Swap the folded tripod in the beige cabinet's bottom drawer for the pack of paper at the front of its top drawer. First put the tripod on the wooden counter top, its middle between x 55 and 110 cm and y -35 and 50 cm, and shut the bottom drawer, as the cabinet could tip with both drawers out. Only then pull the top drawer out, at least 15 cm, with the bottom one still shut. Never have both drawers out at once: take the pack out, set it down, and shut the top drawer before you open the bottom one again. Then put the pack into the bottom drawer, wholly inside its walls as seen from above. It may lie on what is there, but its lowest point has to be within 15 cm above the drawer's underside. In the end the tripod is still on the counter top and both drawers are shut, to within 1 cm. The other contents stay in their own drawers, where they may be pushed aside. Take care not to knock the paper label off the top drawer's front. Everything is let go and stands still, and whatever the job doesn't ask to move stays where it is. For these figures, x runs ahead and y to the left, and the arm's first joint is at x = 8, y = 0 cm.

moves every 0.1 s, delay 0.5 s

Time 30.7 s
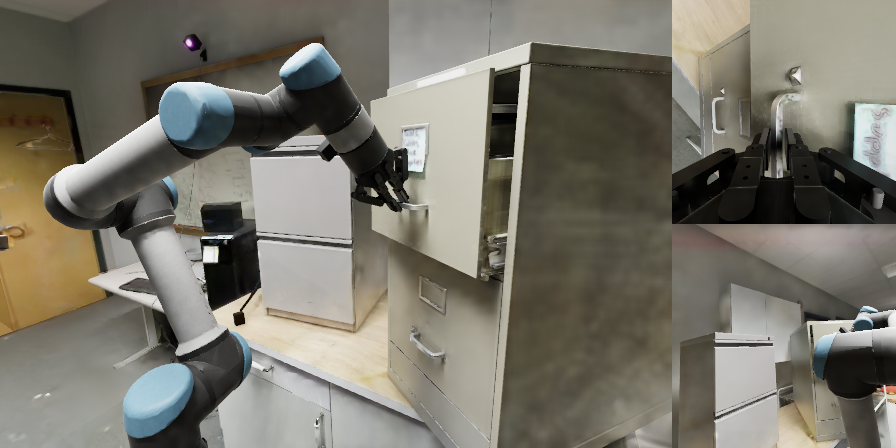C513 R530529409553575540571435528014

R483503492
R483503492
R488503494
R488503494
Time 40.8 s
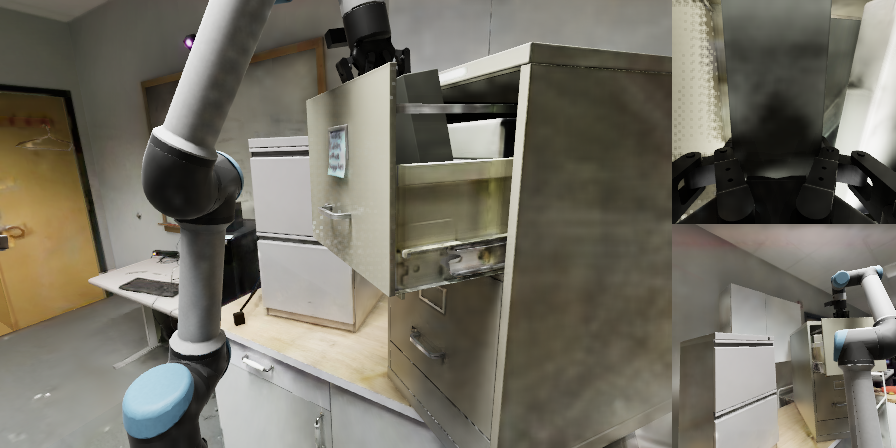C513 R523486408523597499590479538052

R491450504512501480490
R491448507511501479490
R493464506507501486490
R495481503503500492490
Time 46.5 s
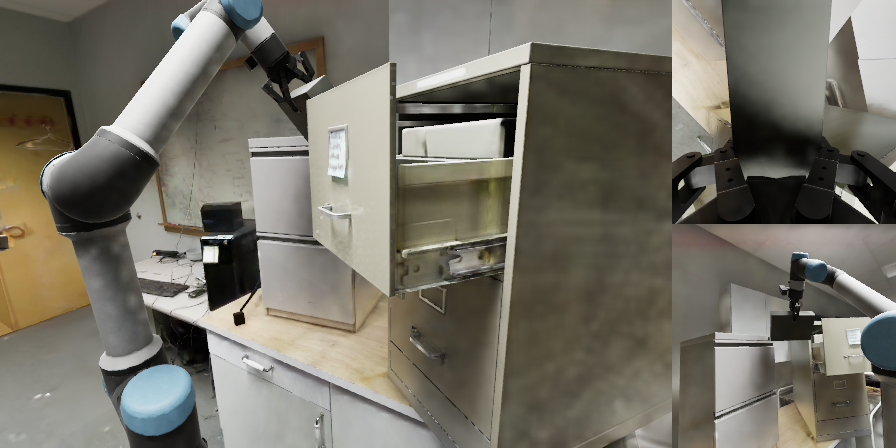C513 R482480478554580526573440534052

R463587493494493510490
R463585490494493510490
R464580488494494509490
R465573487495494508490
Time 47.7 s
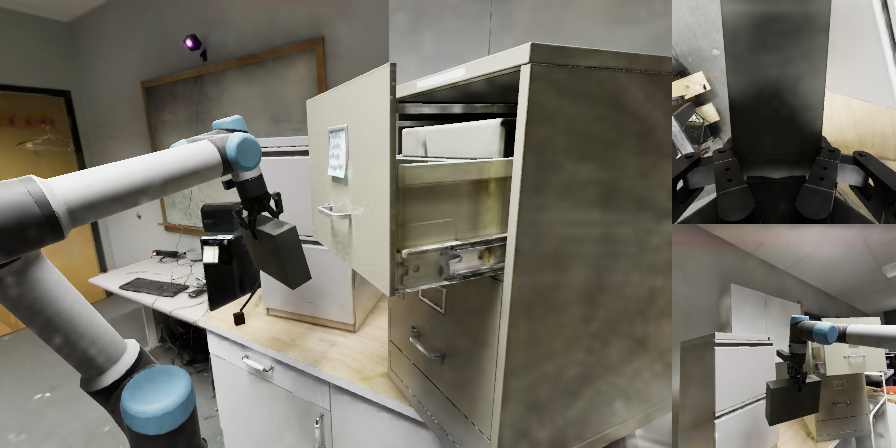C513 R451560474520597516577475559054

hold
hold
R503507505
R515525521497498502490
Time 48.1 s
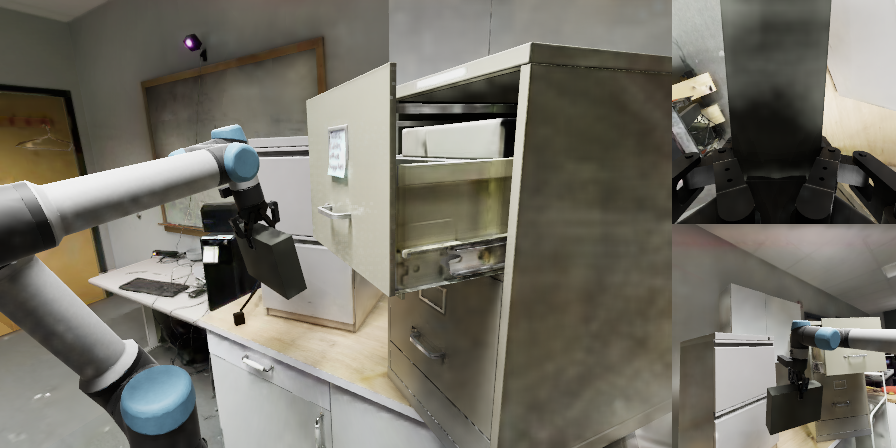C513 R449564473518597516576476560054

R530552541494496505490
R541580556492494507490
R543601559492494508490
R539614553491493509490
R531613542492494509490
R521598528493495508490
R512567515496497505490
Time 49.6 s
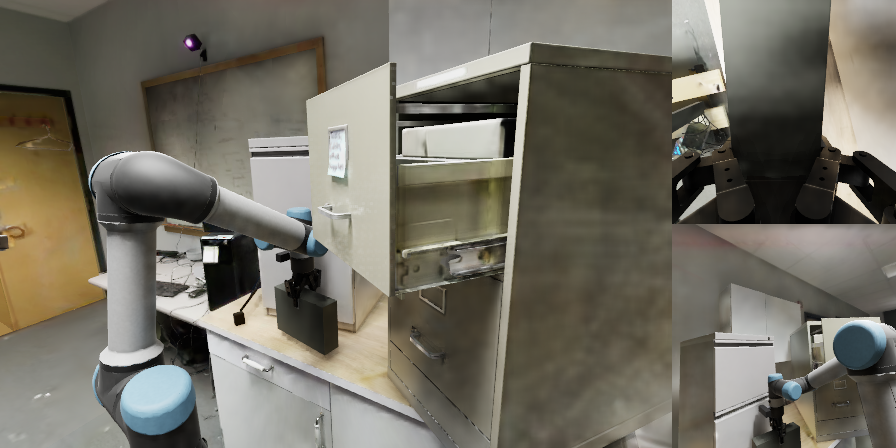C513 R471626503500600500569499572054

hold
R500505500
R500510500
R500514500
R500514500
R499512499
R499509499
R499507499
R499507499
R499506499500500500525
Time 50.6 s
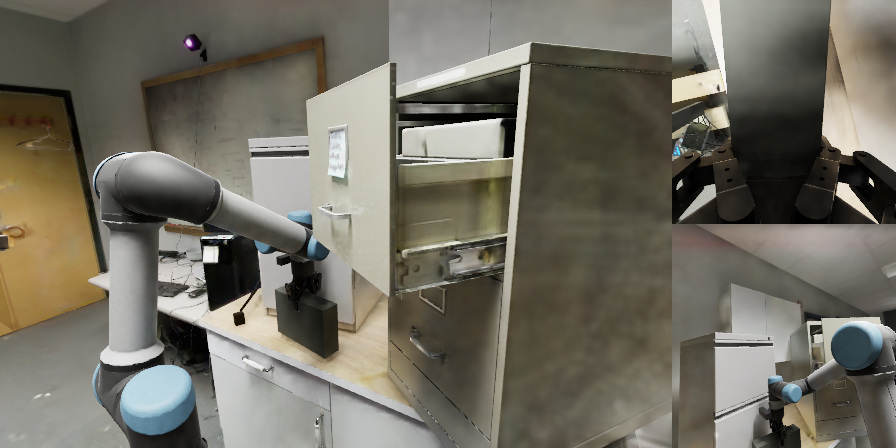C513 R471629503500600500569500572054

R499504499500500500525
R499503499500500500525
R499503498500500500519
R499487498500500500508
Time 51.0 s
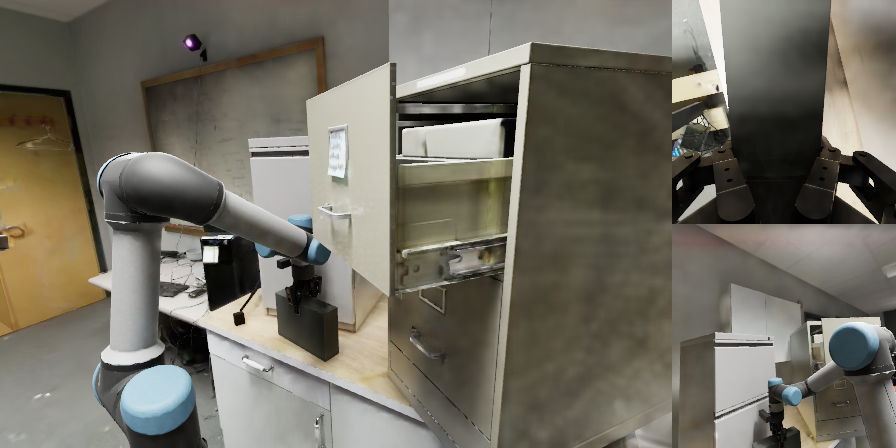C513 R471632503500600500569500572054

R499470499
R499455500
R499454500
R499470499
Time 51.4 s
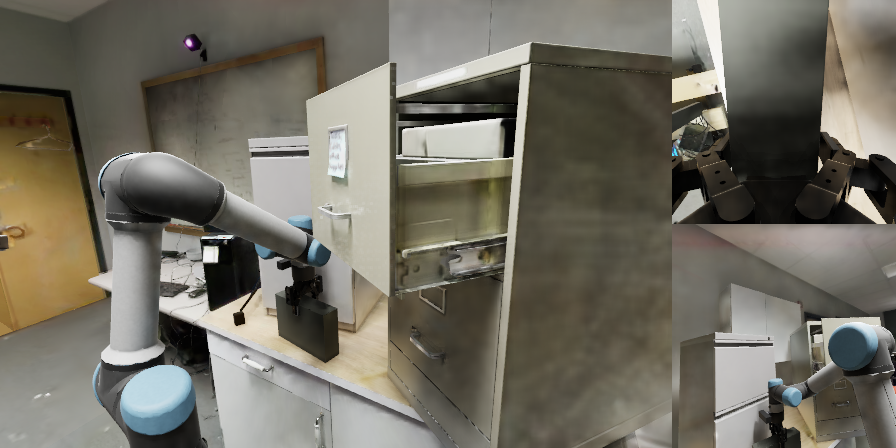C513 R471632503500600500569499572075

R499486500
hold
hold
hold
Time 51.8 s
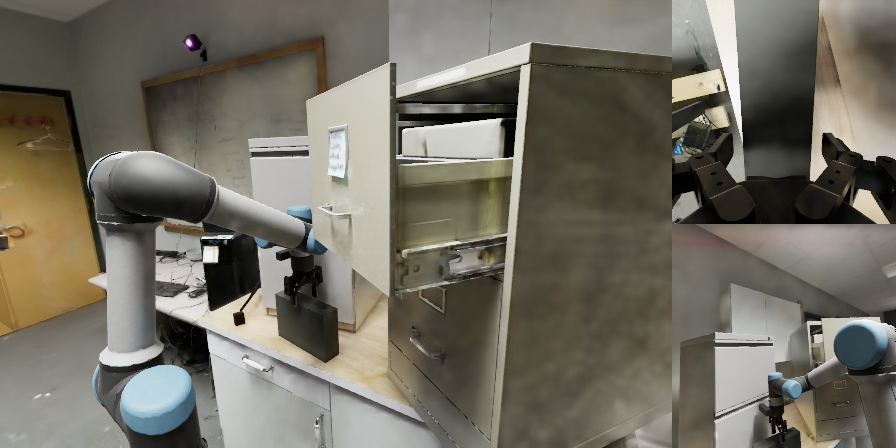C513 R471622503500600500569500572079

hold
R496486488500502496460
R493473476500504491460
R491459462501506486460
R492457458502507485460
R495455452503507486460
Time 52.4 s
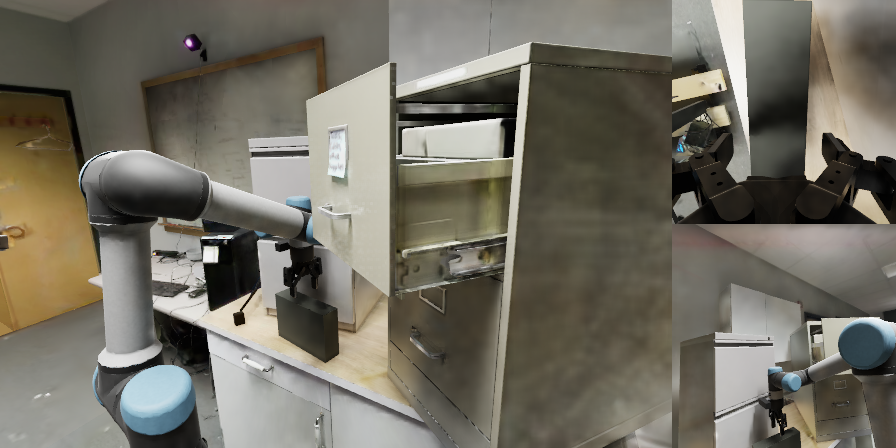C513 R471617503500600500569499572079

R497456450504507487464
R501458448504507487479
R503459447505508487492
R505461446505508488500
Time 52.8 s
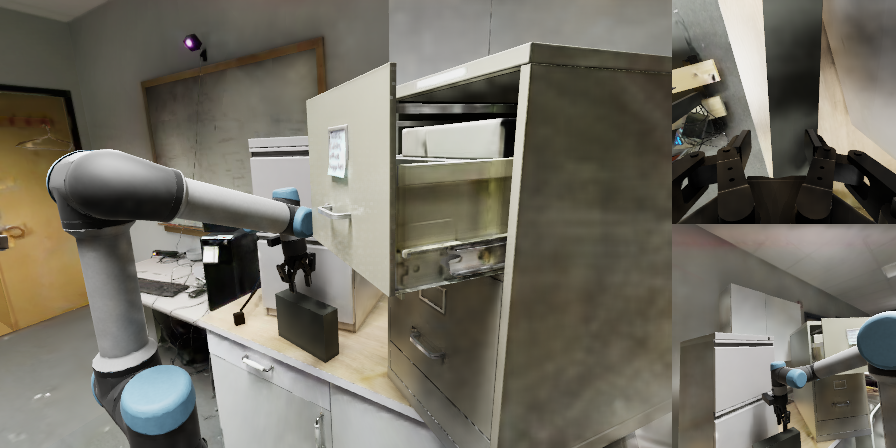C513 R469607494512599501572491568042

R505462445505508489500
R506463445504508488500
R507462445504508488499
R507462445505509488499
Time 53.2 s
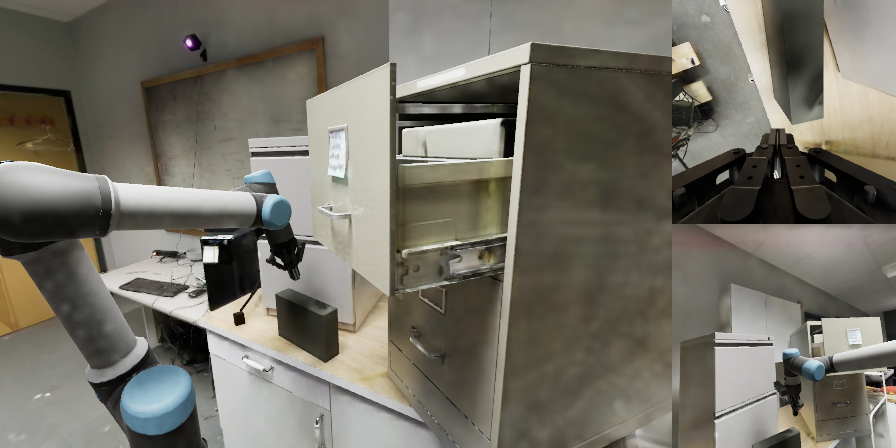C513 R468591476529596504575475561001

R508462445505509488499
R509463446505510487499
R511462447504510486499
R516463453504511486499
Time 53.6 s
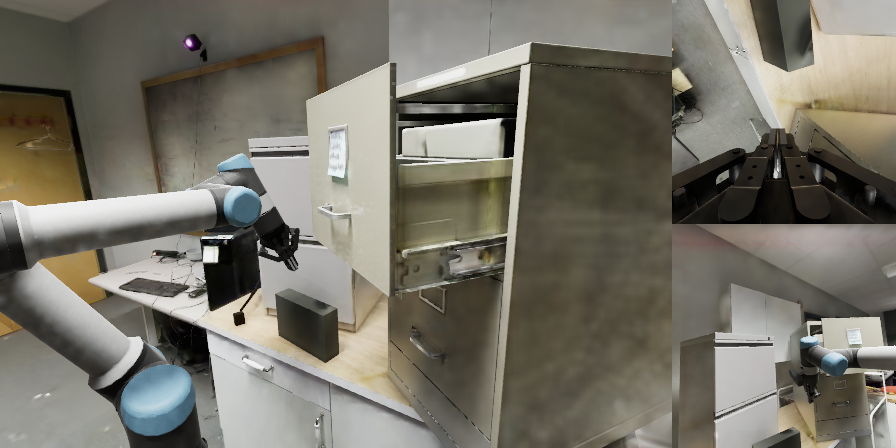C513 R470576457543590506576460551001

R521463458504510487499
R526470469504509489499
R527473476503507490499
R522485490502504494499
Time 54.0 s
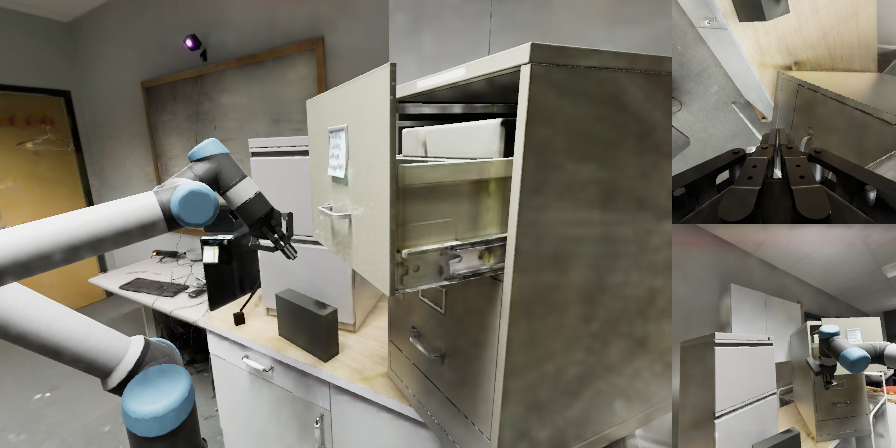C513 R473561438558581506573445540001

R516493497500502497499
R510500503
R509500503
R508499503
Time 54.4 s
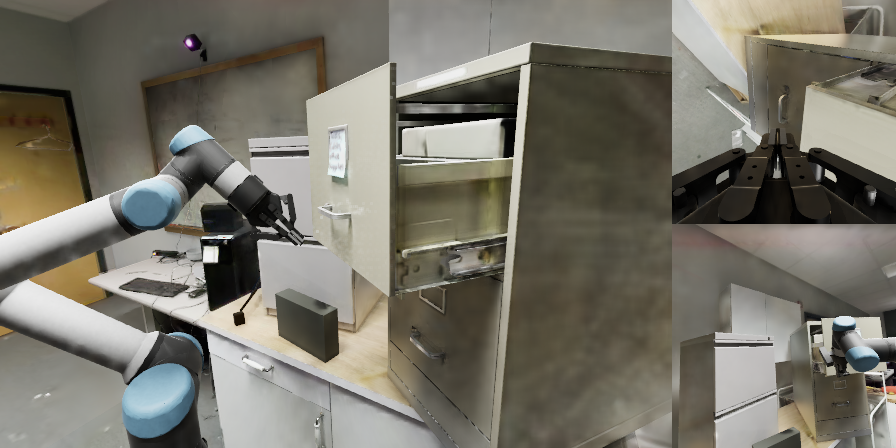C513 R480549424570571502568432528001

R508499503
R508499503
R508500503
R509500503
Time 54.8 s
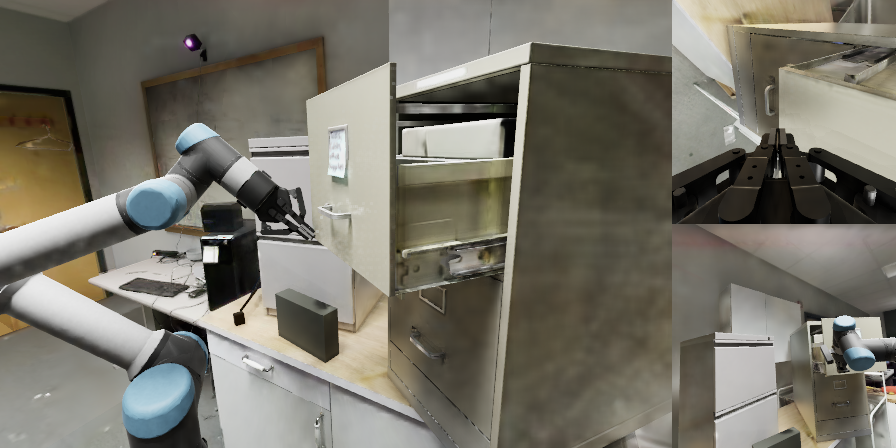C513 R486546422573568501566429526001

R509500504
R512500505
R515500506
R517500507
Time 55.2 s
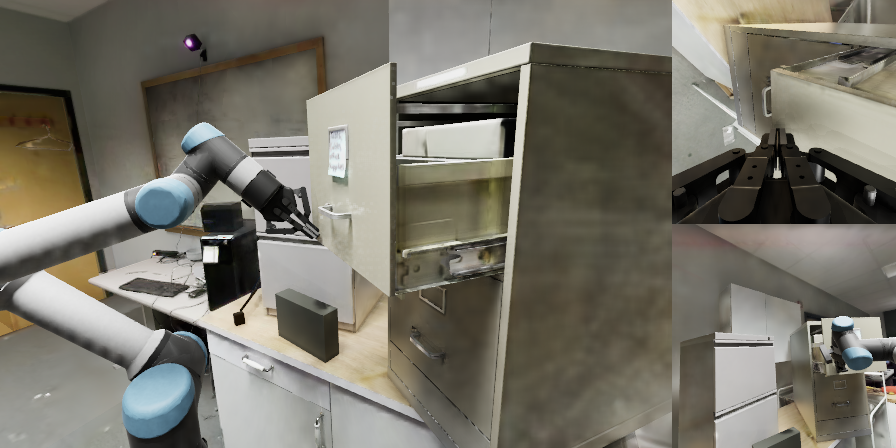C513 R488546423573568501566429526001

R518500507
R517500507
R518500507
R517500507
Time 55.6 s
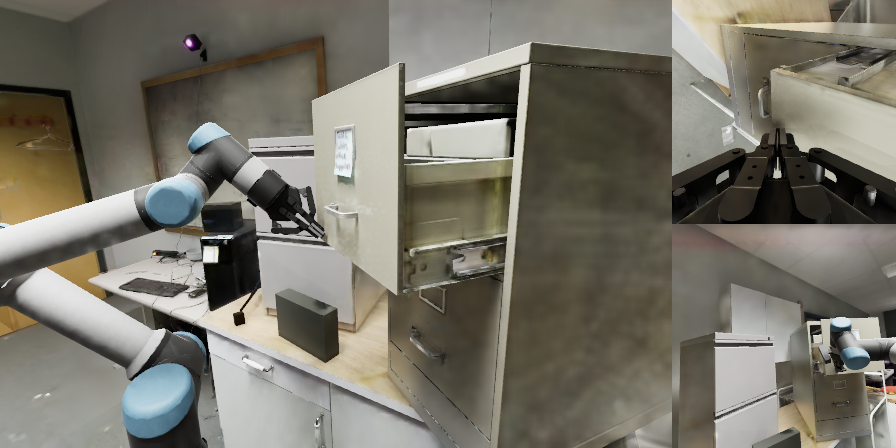C513 R491546424573568500566429526001

R516500506
R515500506
R516500507
R517500507
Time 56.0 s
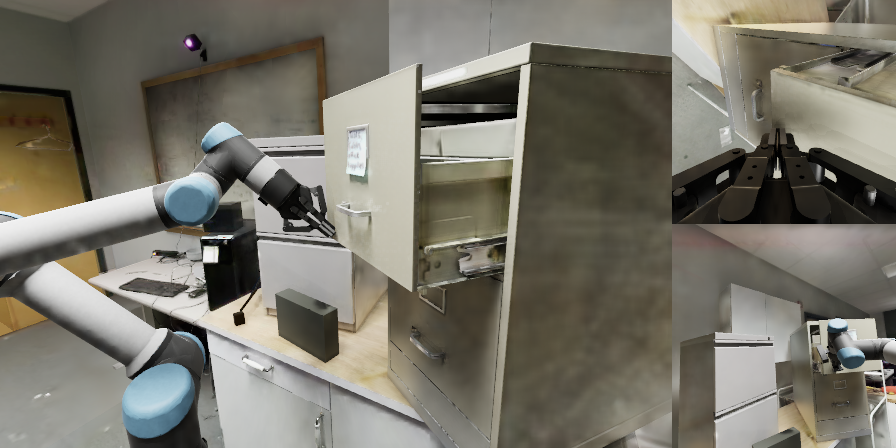C513 R497546427573568501566429526001

R517500507
R517500507
R518500508
R518500508
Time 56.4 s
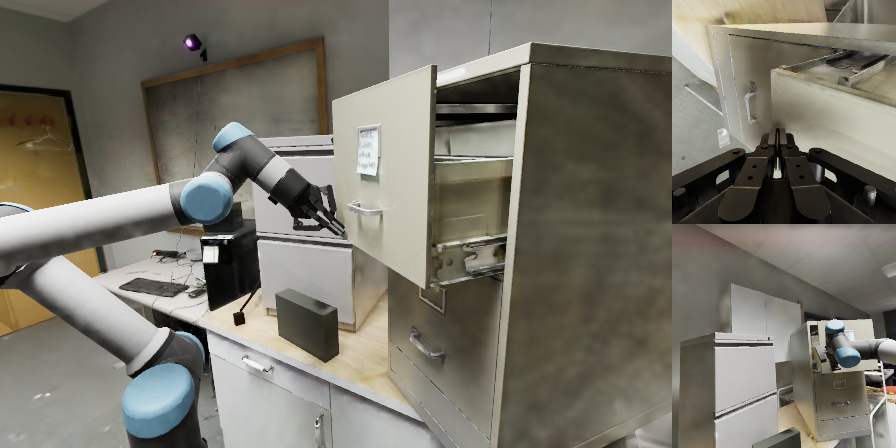C513 R502546428573568501566429526001

R515500507
R515500507
R515500507
R517500508
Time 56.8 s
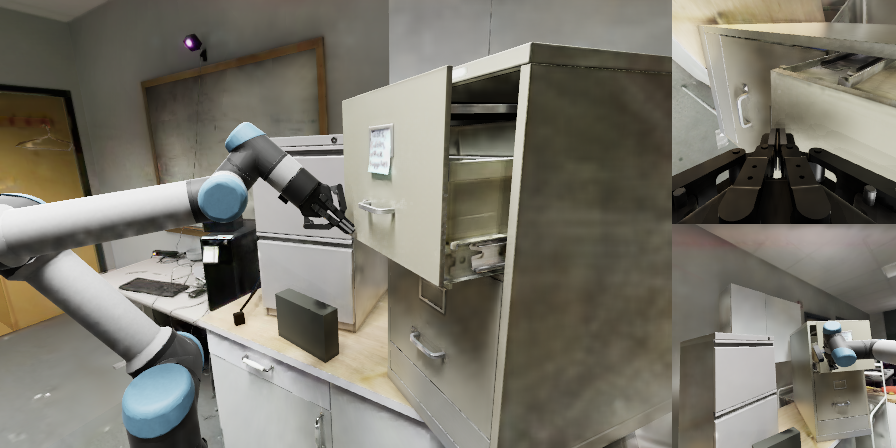C513 R508546431573568500566429526001

R517500508
R517500508
R517500508
R517500508
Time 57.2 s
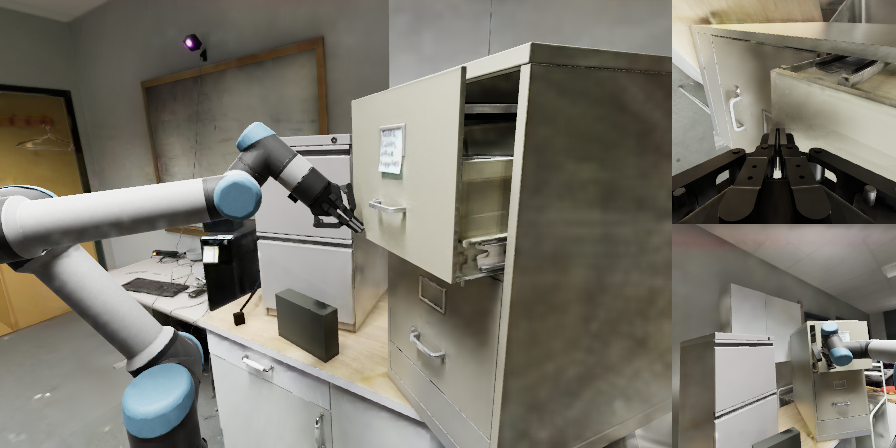C513 R513546433573568500566429526001

R515500507
R515500507
R516500507
R518500508
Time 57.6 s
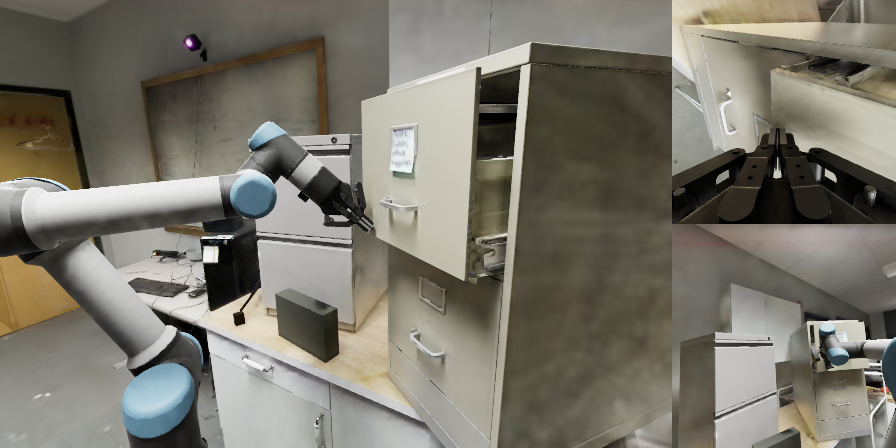C513 R518546435573568500566429526001

R517500508
R517500508
R516500508
R516500508
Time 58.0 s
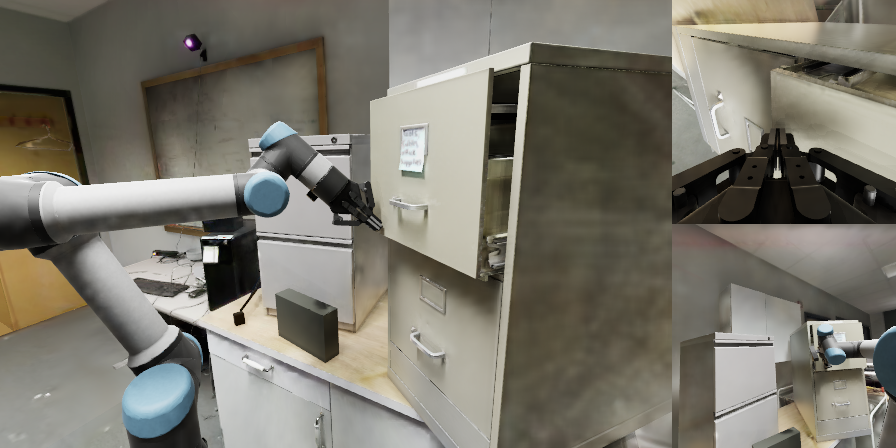C513 R523546437573568500566429526001

R514500507
R510500506
R508500505
R508500504
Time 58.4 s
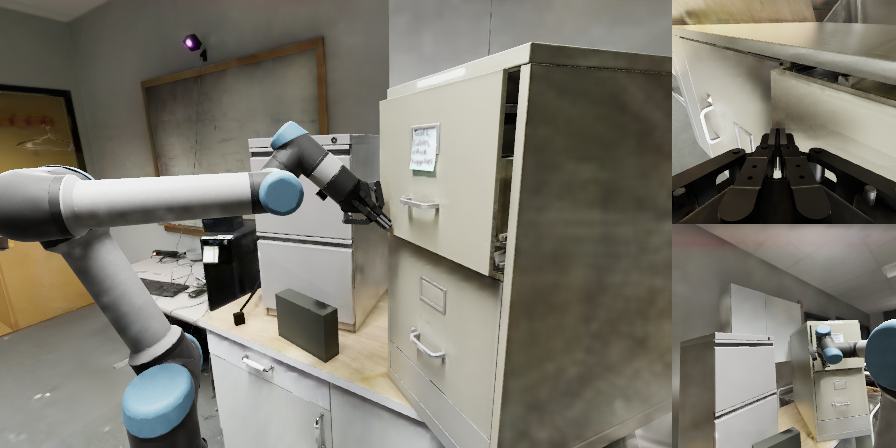C513 R529546439573568500566429526001

R508500504
R506500504
R492491498501499500521
R479482493501499500521
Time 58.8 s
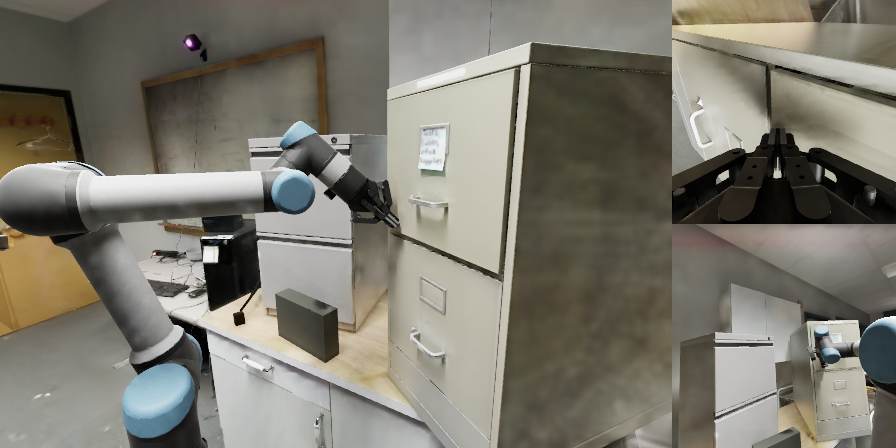C513 R533546440573568500566429526001

R480483493500500500519
R491492497500500500508
hold
hold
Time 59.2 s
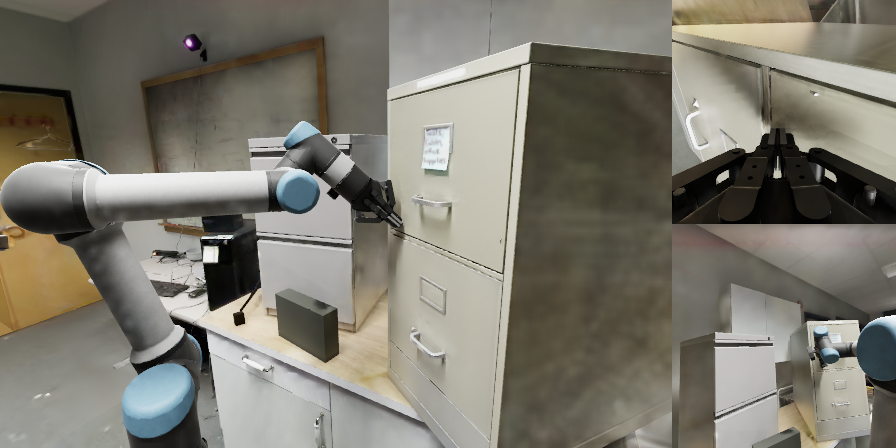C513 R535546441573568500566429526002

hold
hold
R502510495500499502500
R503534482501497506500
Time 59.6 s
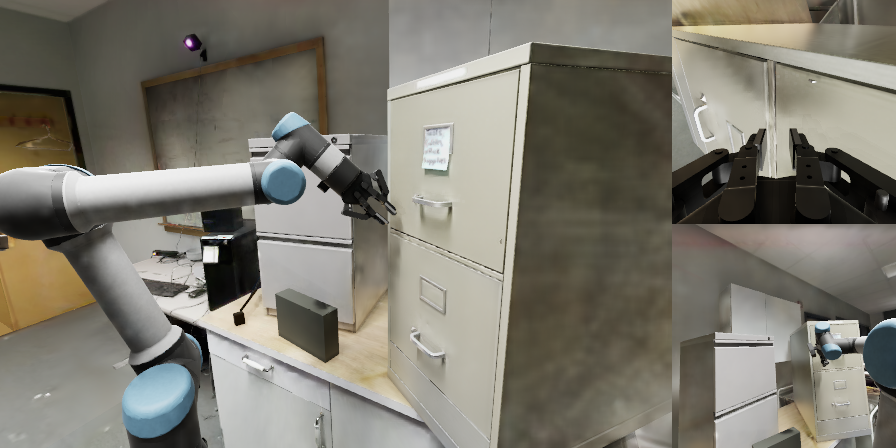C513 R529542439573568501566429526022

R502562466502495510500
R498578457504493512500
R495573460506493510500
R494551472506495507500
R496524487503498503500
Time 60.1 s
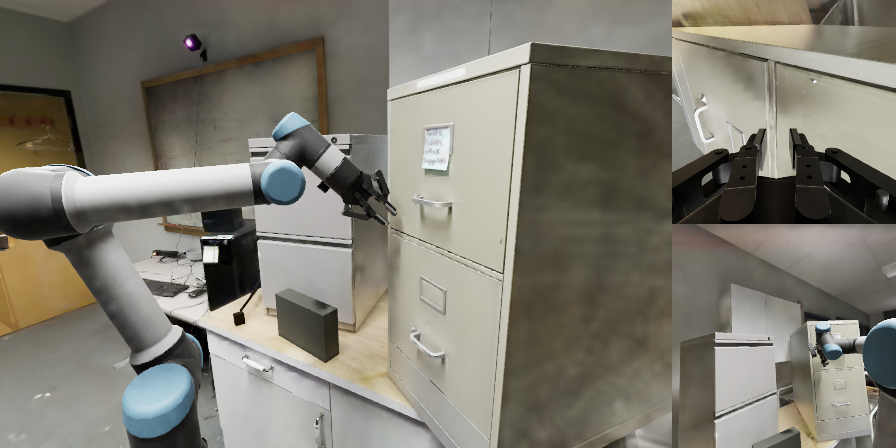C513 R530544438572569502566430526022

R498506497
R500501500
hold
hold
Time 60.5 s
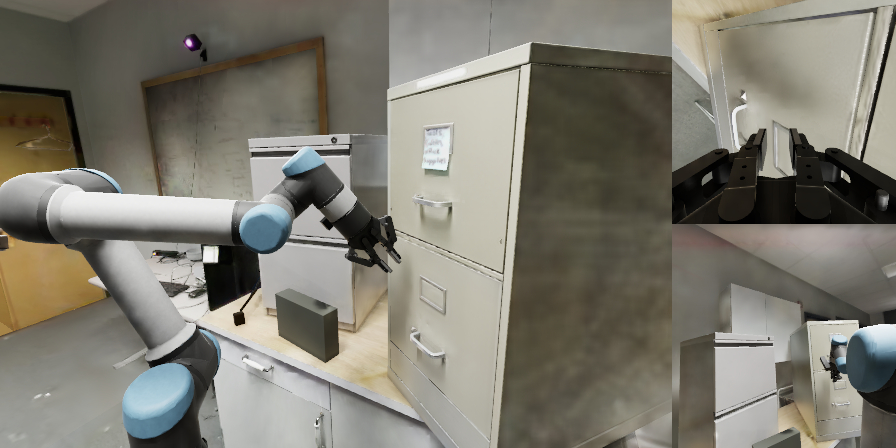C513 R529568425562578511573438528022

hold
R508520493501498503500
R524561476504493510500
R533596459509489515500
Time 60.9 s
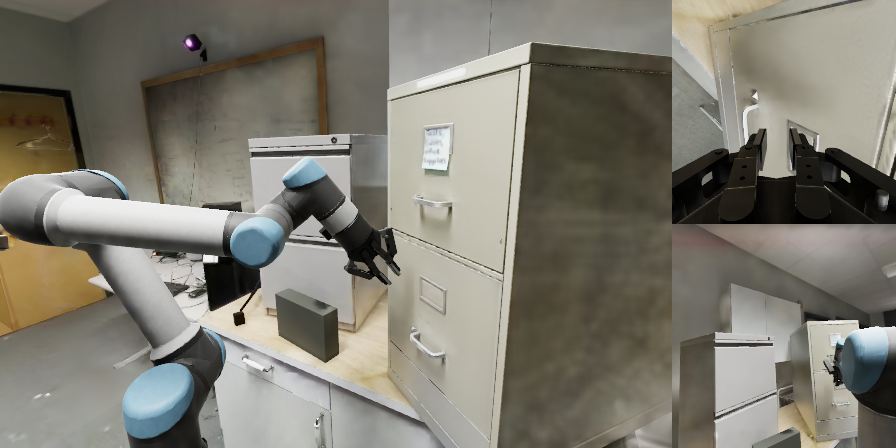C513 R528572423561578513574438528022

R527588460510490513500
R512547477507495506500
R503513494
hold
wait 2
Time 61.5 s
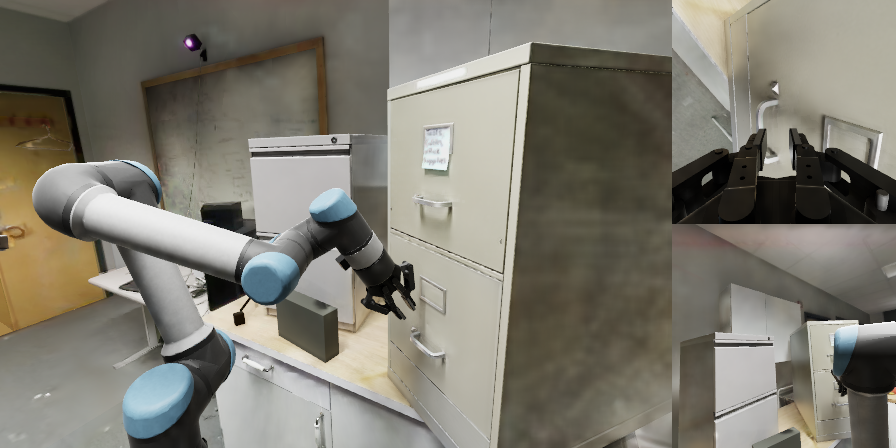C513 R536593414550584523578445531022

hold
R502506501
R505511503
R507515504
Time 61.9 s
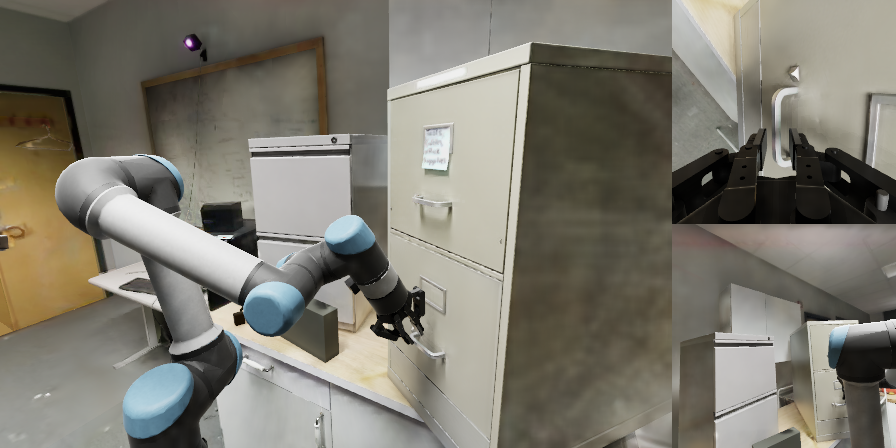C513 R538600411546584528579446531022

R507515505
R507515505
R507515505
R504511504500500500495
R502506502500500500495
R499502501500500501493
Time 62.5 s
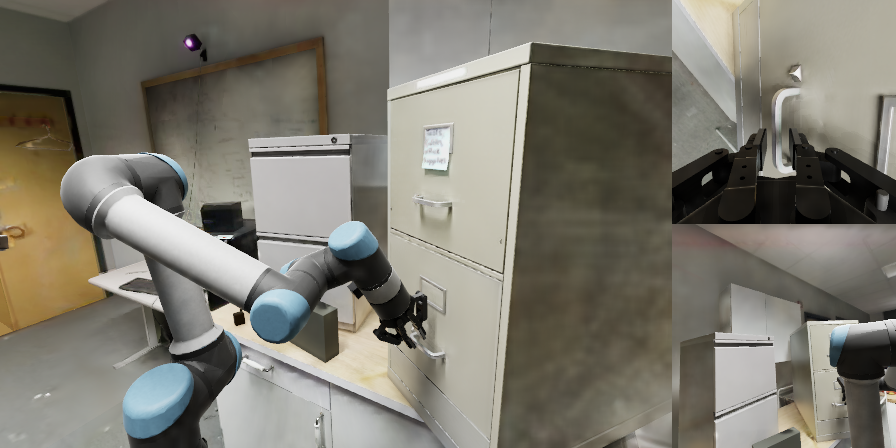C513 R540604411547584528579446531022

hold
R498500500
R497501500
R495501499
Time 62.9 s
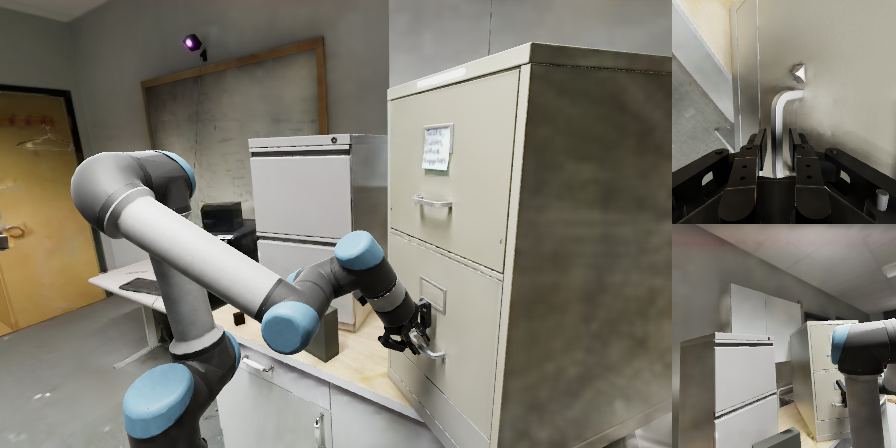C513 R542608413547584528579446531019

R493501498
R489501496
R485501495
R483501494
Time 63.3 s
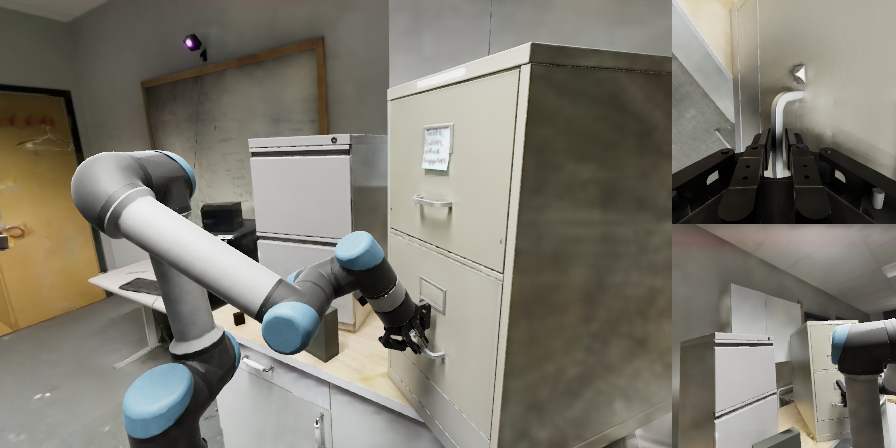C513 R542608413546584528579447531015

R482501493
R483501493
R482501493
R484501494
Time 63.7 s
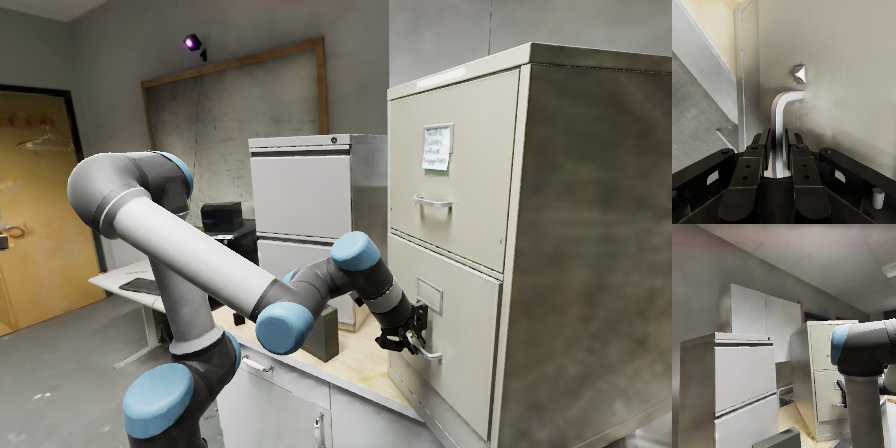C513 R540608412546584528579447531015

R484501494
R484501494
R483501493
R483501493
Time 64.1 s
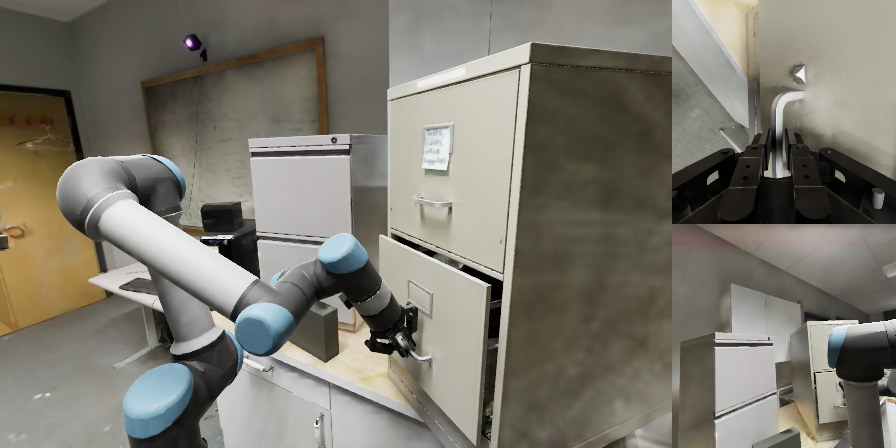C513 R534608410546584528579447531015

R483501493
R483501493
R484501494
R484501494
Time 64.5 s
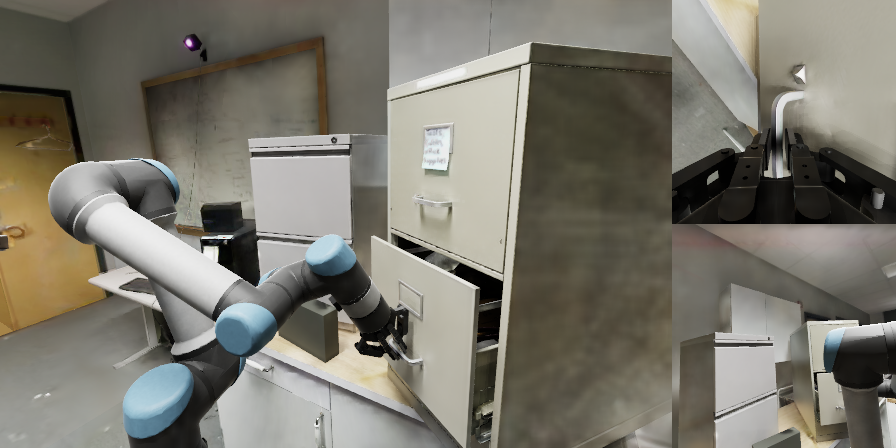C513 R529608408546584528579447531015

R484501494
R483501493
R483501493
R483501493
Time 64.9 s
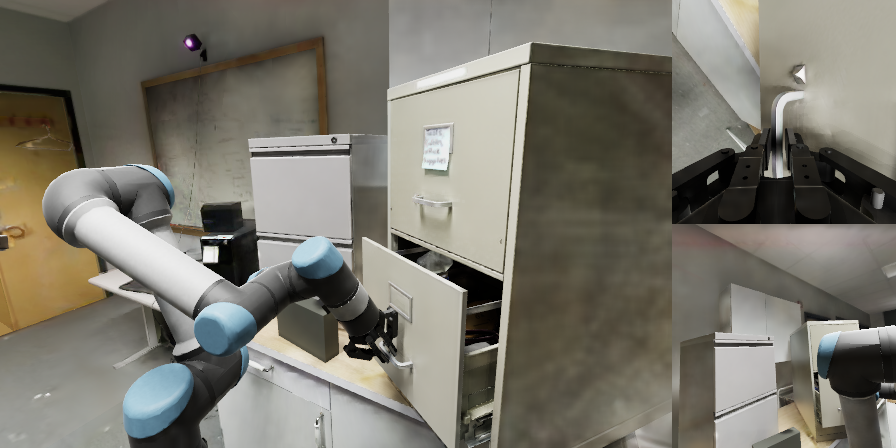C513 R523608406546584528579447531014

R483501493
R484501494
R484501494
R484501494
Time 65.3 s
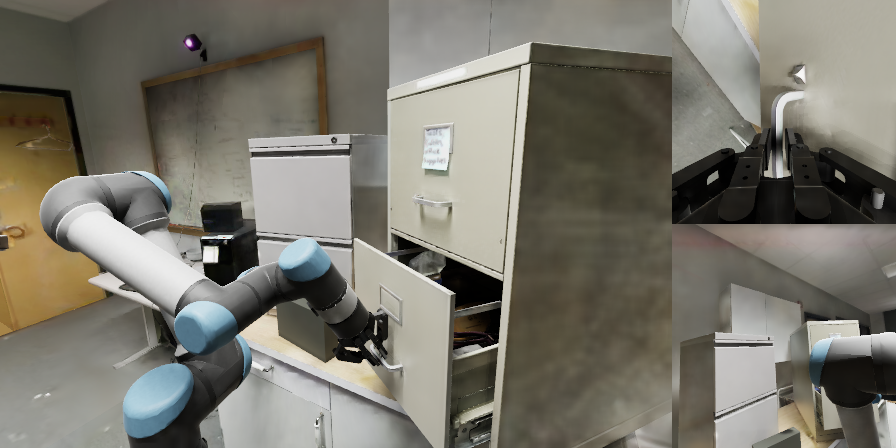C513 R518608403546584528579447531014

R483501493
R483501493
R483501493
R484502493
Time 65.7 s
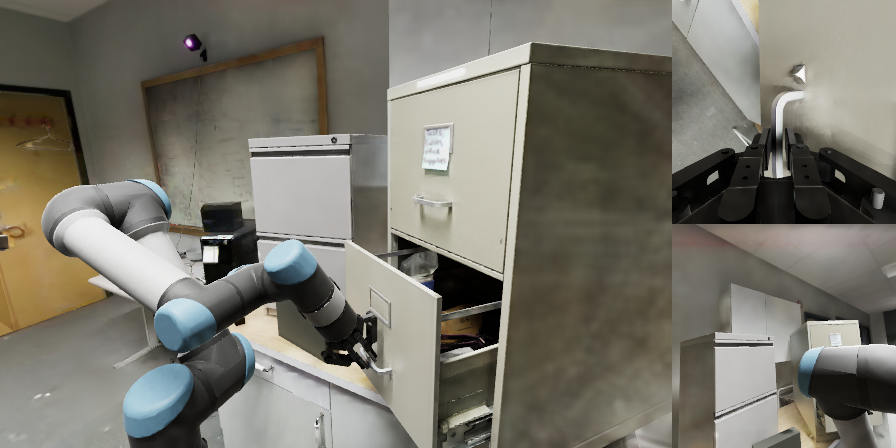C513 R513608401546584528579447531014

R485502494
R485502494
R484501494
R483501493
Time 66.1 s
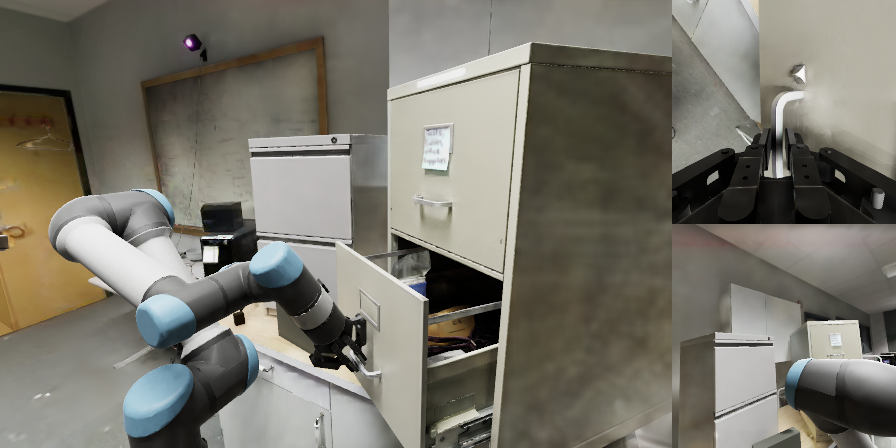C513 R507608399546584528579447531014

R483502493
R483502493
R483502493
R484502494
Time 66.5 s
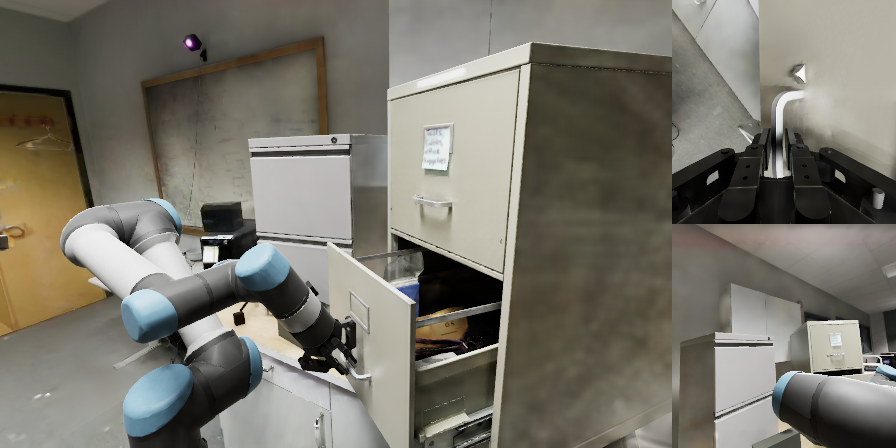C513 R502608397546584528579447531015

R488502495
R492502497
R497501499500500500507
R499501500500500500507
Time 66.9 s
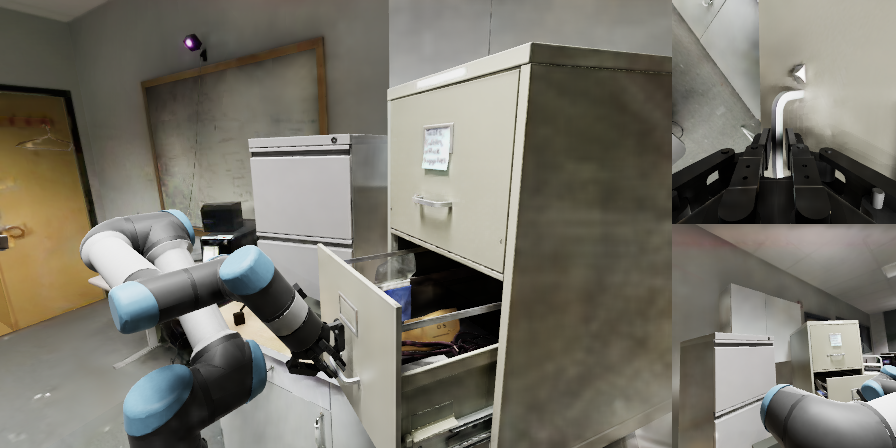C513 R496608395546584528579446531015

R492490496500500501507
R485478492
R474467493499499501500
R470464499498498502500
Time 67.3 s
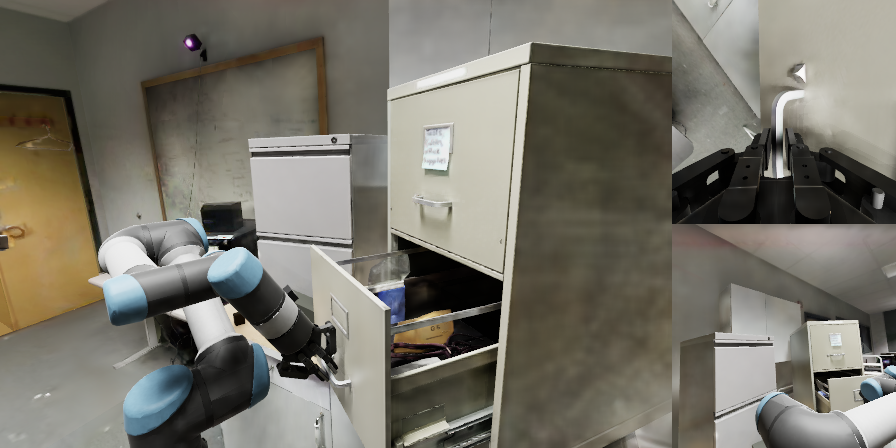C513 R493608394547584528579446531015

R471463518496496505540
R475462533495494507540
R478463546495492508540
R478462545495492507540
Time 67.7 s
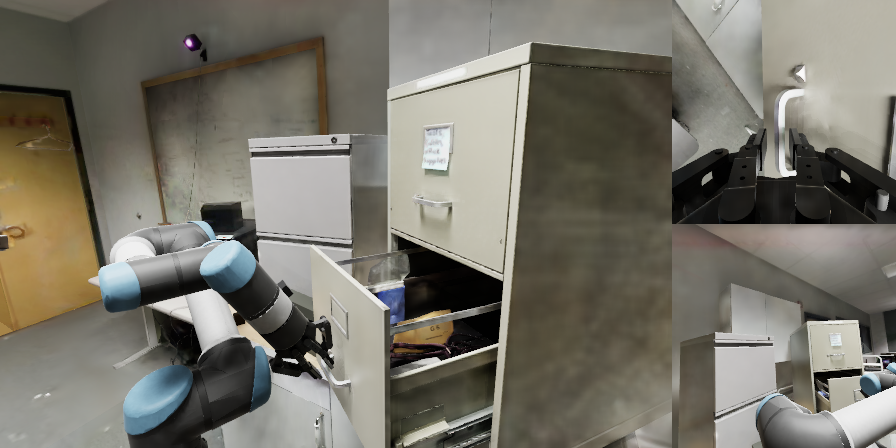C513 R490604392546584528579447531022

R479463546496492506533
R478463546496492505521
R478463546497492504510
R478463546497493503500
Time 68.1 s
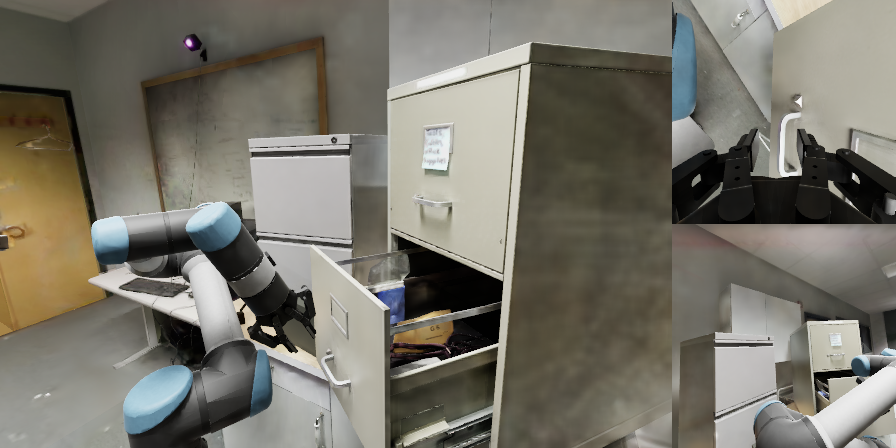C513 R480591399539588527580453537041

R478462545497493502500
R478462546497493501500
R486475529499496500500
R494489513
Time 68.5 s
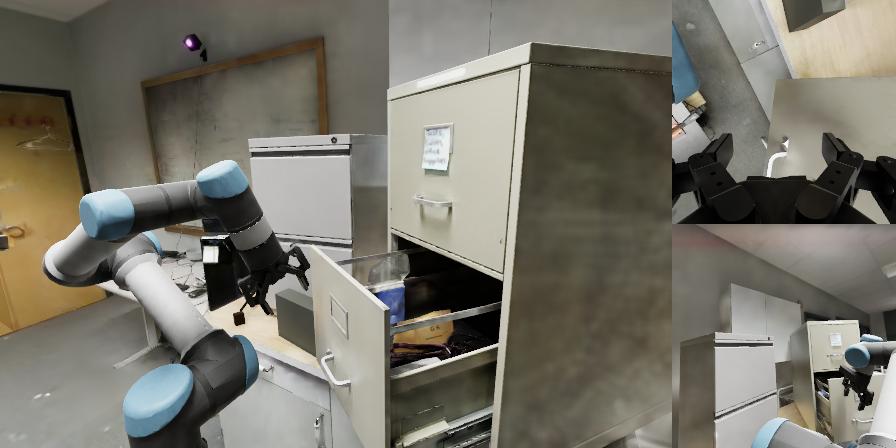C513 R472578416529592526579461547079

hold
hold
hold
R502499502499499501500
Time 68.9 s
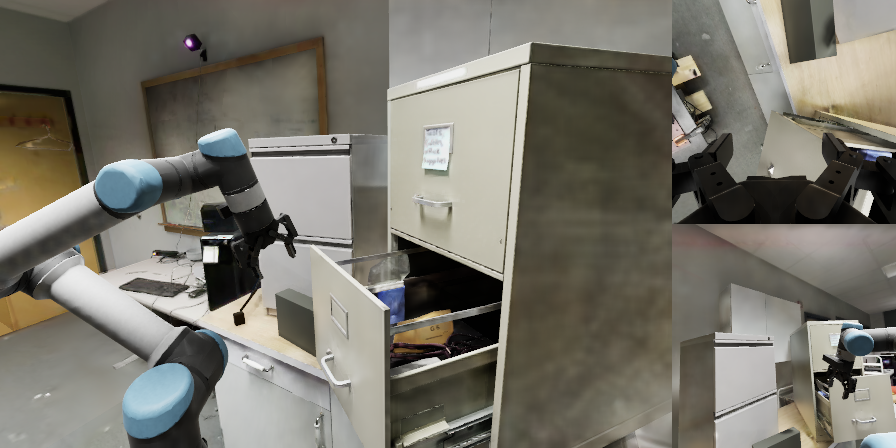C513 R464565433524594525575465556079

R508501507499499502500
R517504515498498505500
R525509526498497507500
R530515538496496509500
R532524552495496509500
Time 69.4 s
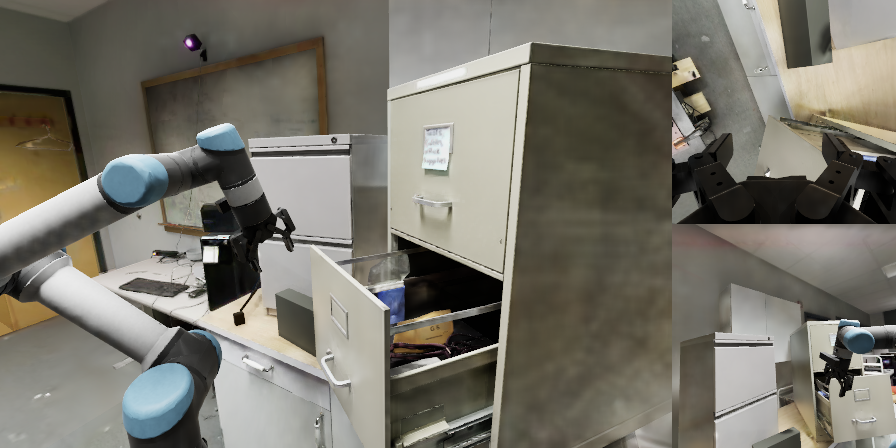C513 R464564433525593525575465555079

R529534566493495509500
R522545579492495508500
R510555588491495507500
R498563591490495506500
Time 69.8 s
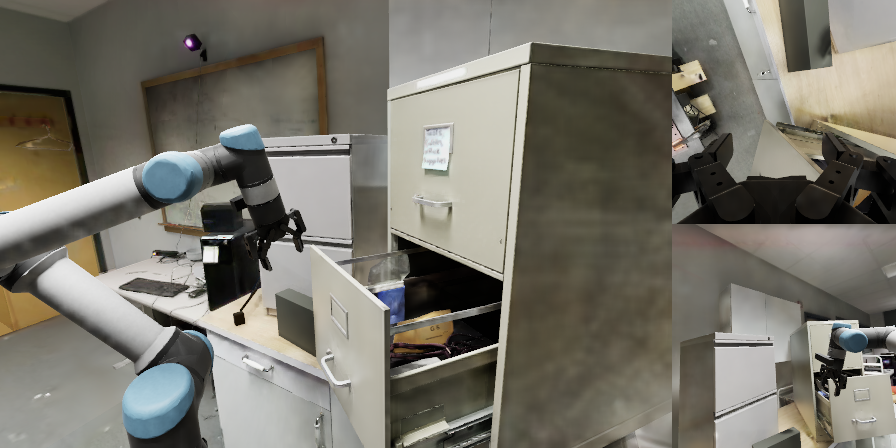C513 R472568441516596524576473559079

R486567589490495504500
R477566581491495502500
R472560568493496501500
R473548551494497500500
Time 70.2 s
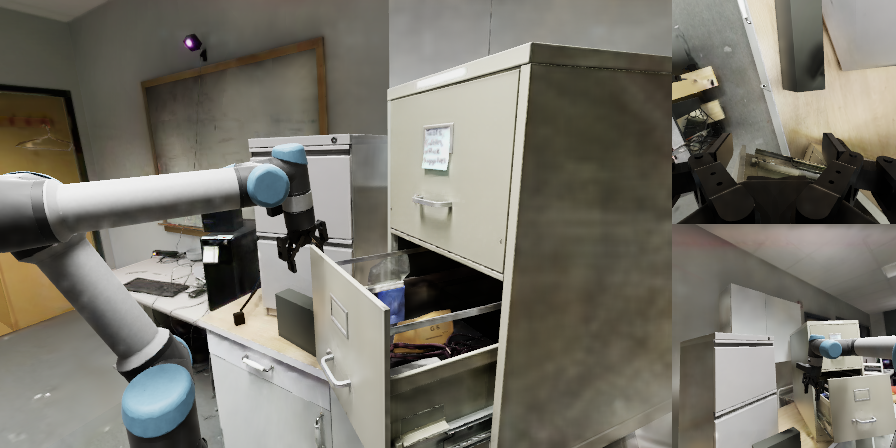C513 R480583467505599515574487565079

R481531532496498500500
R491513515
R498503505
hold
